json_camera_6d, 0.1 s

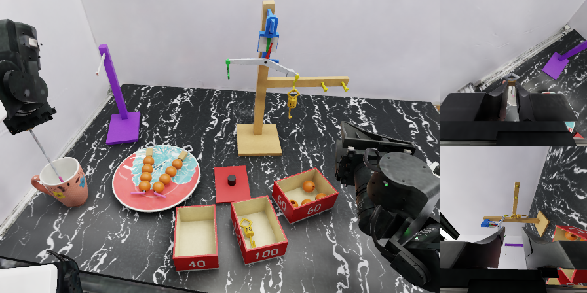R 241 -17 531, 28 -65 71, 11 75 65, 42. L -383 -51 553, -64 -1 77, 68 -48 55, 15. Camera 552, -2 -73 -68
{"right": {"position": [0.241, -0.017, 0.531], "rotation": [0.954, 0.104, -0.281, 0.108, 0.755, 0.647], "gripper": 0.042}, "left": {"position": [-0.383, -0.051, 0.553], "rotation": [-0.365, -0.875, -0.319, 0.678, -0.485, 0.553], "gripper": 0.015}}

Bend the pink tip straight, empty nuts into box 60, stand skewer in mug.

{"right": {"position": [0.241, -0.017, 0.531], "rotation": [0.954, 0.102, -0.282, 0.110, 0.756, 0.645], "gripper": 0.042}, "left": {"position": [-0.378, -0.030, 0.573], "rotation": [-0.363, -0.856, -0.367, 0.671, -0.514, 0.534], "gripper": 0.000}}
